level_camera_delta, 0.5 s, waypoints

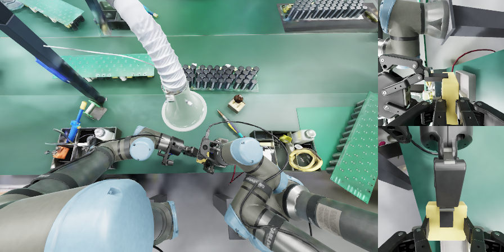R 75 709 101, -29 95 9, 30 0 95, 57. L 66 716 104, 91 31 -28, -30 95 9, 15. Camera 807, 0 94 34, 100 0 0

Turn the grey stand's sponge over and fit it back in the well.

R500500500500500500501 L468489510501501500526
